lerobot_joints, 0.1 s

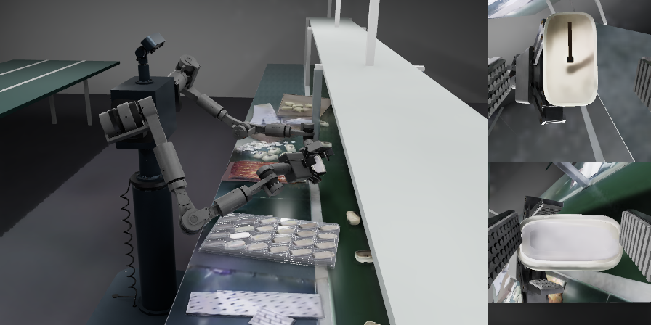R joints -68 76 81 -98 73 36 16, 605 -61 208, 58 79 -20, 41 -49 -77, 67. L joints 25 100 -111 -32 -89 73 -64, 601 -3 193, 8 -99 6, 90 10 42, 79. Camera 504 -1776 834, -9 93 -34, 99 10 0
{"right_j1.pos": -67.7, "right_j2.pos": 76.5, "right_j3.pos": 80.9, "right_j4.pos": -98.3, "right_j5.pos": 72.6, "right_j6.pos": 36.4, "right_j7.pos": 16.1, "right_grip.pos": 83, "left_j1.pos": 25.1, "left_j2.pos": 99.8, "left_j3.pos": -110.8, "left_j4.pos": -31.7, "left_j5.pos": -89.0, "left_j6.pos": 73.3, "left_j7.pos": -64.3, "left_grip.pos": 98}

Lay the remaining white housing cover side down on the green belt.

{"right_j1.pos": -67.7, "right_j2.pos": 76.5, "right_j3.pos": 80.9, "right_j4.pos": -98.3, "right_j5.pos": 72.6, "right_j6.pos": 36.4, "right_j7.pos": 16.1, "right_grip.pos": 79, "left_j1.pos": 25.0, "left_j2.pos": 99.8, "left_j3.pos": -111.1, "left_j4.pos": -31.5, "left_j5.pos": -88.9, "left_j6.pos": 73.5, "left_j7.pos": -64.0, "left_grip.pos": 100}
